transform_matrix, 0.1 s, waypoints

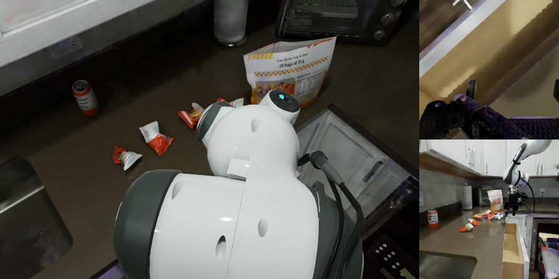R 356 -255 59, 7 22 -97, 47 85 23, 88. Camera 1 7 911, 50 -25 -83, -46 -89 0
matrix: -0.878 0.473 0.074 0.356 0.477 0.850 0.224 -0.255 0.043 0.232 -0.972 0.059; gripper: 0.088

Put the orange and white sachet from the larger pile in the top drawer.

matrix: -0.985 0.170 0.015 0.416 0.171 0.974 0.151 -0.277 0.011 0.151 -0.988 0.066
